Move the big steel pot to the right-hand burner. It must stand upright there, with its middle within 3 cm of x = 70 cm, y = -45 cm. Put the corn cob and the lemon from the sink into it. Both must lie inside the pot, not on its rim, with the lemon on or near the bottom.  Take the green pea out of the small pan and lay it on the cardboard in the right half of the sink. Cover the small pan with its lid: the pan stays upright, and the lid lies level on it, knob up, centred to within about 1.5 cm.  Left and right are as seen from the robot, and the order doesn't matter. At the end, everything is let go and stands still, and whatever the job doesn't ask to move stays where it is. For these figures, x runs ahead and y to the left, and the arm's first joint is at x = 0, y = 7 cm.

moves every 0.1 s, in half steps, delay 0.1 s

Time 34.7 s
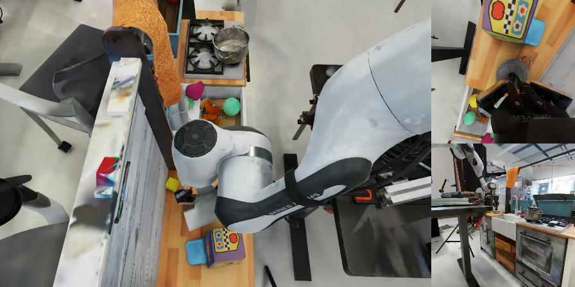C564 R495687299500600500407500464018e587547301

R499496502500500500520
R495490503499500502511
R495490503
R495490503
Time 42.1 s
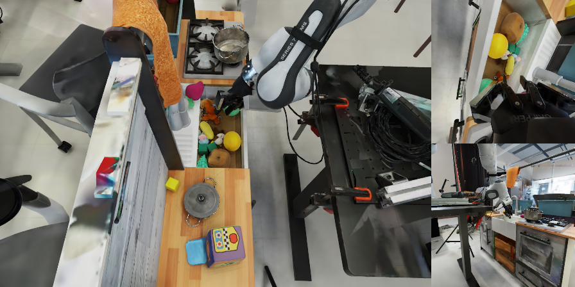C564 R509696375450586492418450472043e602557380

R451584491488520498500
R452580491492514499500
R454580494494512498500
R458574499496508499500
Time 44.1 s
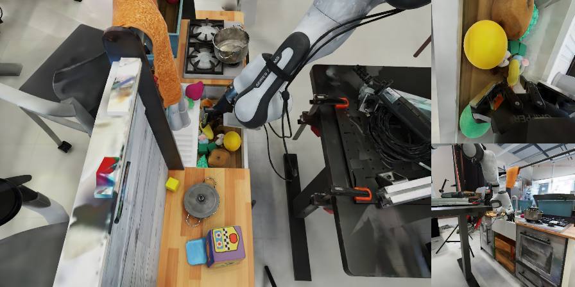C564 R498716373450586493416450481043e595577371

R494514500
R494508500
R496502501
hold
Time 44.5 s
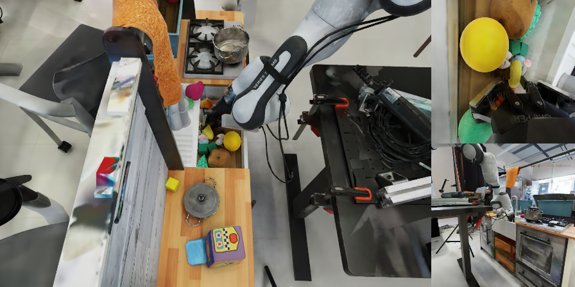C564 R497718373450586492415449483043e595579370

R502496501
R504496501
R504496501
R504496501
R504496501
R504496501
R503496499
R503496499
R503496499
R503496499
R503496499
R504498499
R503498499
R503498499
R503500499
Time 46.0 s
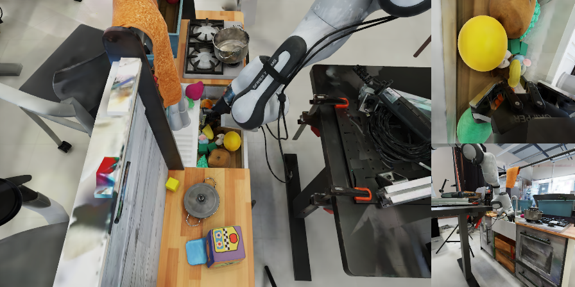C564 R497718373450586492415450483043e595579370

R503500499
hold
hold
hold
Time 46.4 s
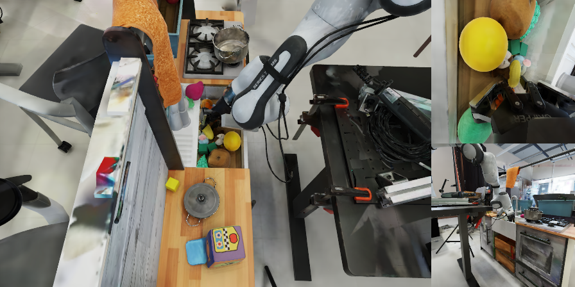C564 R497718373450586492415450483043e595579370

hold
R500500500500500500460
R500500500500500500460
R500500500500500500461
R500500500500500500470
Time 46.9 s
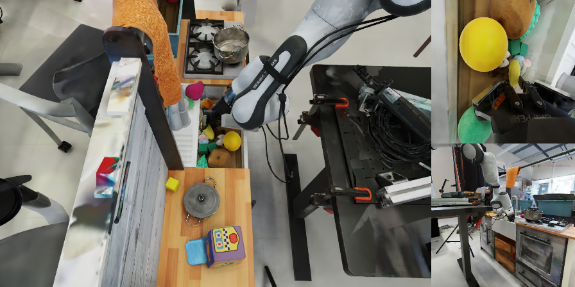C564 R497718373450586492415450483029e595579370

R502502501500500500473
R502500501500500500473
R500500500500500500473
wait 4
R504470501
R506438502
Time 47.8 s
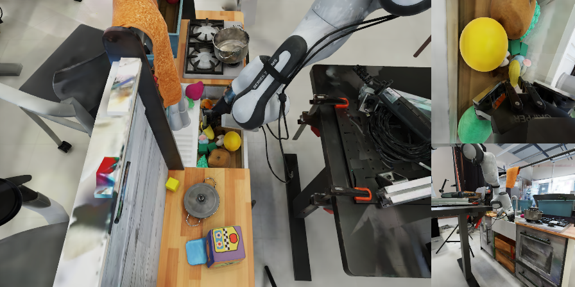C564 R497717373450586492415450483027e595578371

R510396501
R512362502
R518342502
R523334501
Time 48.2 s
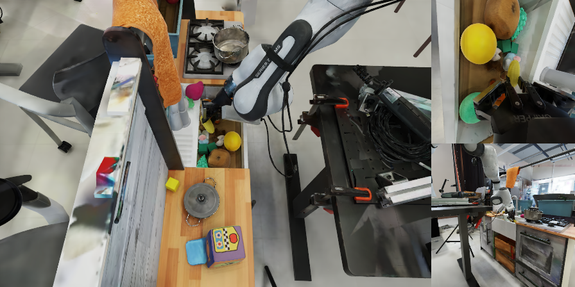C564 R497706374450586492415450483027e596567373

R531342520501500498490
R537350537502500494490
R541374563504498489490
R542392587505496485490
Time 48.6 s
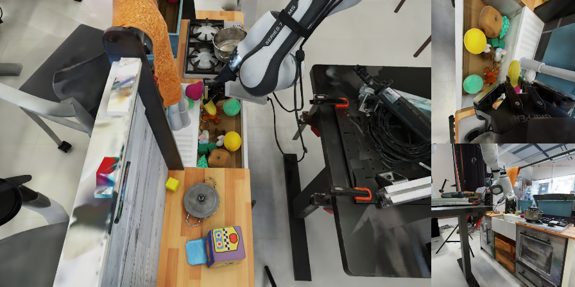C564 R500684379451587494415450483027e599547374

R536420593507494483490
R528440591507494483490
R519456579509494486490
R509464572508494488490
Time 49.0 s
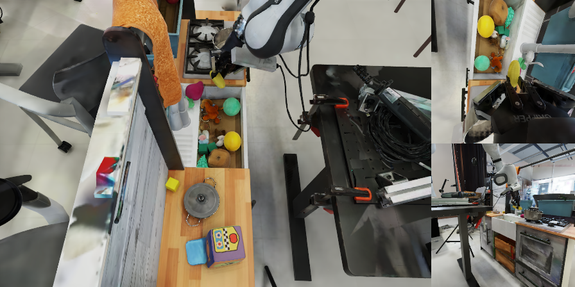C564 R507672395458591495411458481027e604533372

R500468571508494488490
R493468573507494490490
R492468579510494488490
R490468583510492488490
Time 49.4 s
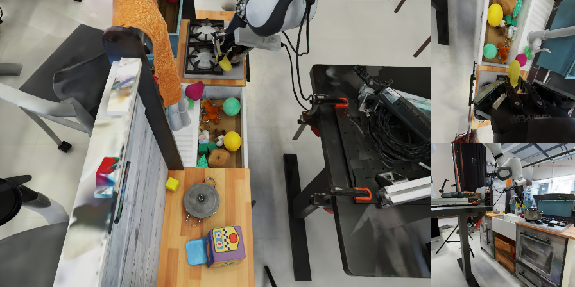C564 R511667408465594498409465479027e605528370

R490470583510492488490
R490474583510490488490
R490478579509490490490
R486484569507492490490
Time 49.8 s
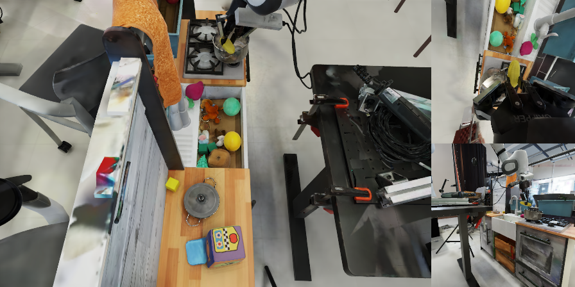C564 R514662422470596501407472477027e605527370

R484490558507492492490
R478496535506492494490
R475512526506492495490
R473524519505492497490
